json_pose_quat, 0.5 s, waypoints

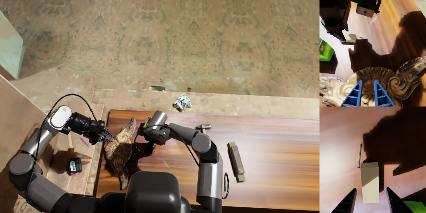R 397 -11 71, -4 1 -100, 29 96 0, 40. L 353 207 227, -16 -75 -64, -98 21 0, 15. Camera 53 -37 1326, 41 1 -91, 6 -100 2
{"right": {"position": [0.397, -0.011, 0.071], "rotation": [0.020, -0.148, -0.989, -0.002], "gripper": 0.040}, "left": {"position": [0.353, 0.207, 0.227], "rotation": [0.328, 0.570, -0.704, 0.268], "gripper": 0.015}}

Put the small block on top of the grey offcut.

{"right": {"position": [0.396, -0.012, 0.055], "rotation": [0.022, -0.150, -0.988, 0.001], "gripper": 0.000}, "left": {"position": [0.353, 0.207, 0.226], "gripper": 0.016}}
